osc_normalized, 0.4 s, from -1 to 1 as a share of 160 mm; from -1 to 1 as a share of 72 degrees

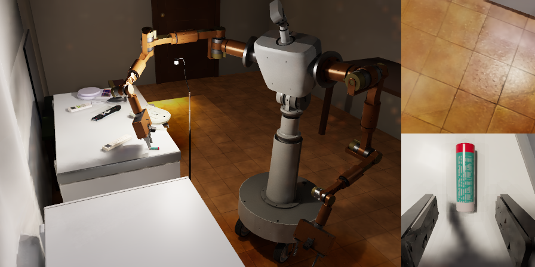R 759 -308 40, -18 19 -96, 71 71 0, 34. L 527 457 -316, 49 -1 -87, 0 -100 1, 84. Base. Head -53 46. Camera 1602 941 850, -61 -65 -45, -73 69 0

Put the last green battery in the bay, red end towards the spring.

[-0.011, -0.014, -0.138, -0.006, 0.003, -0.004, 0.19, 0.000, 0.000, 0.000, 0.000, 0.000, 0.000, -1.00, 0.000, 0.000, 0.000, 0.000, 0.000]
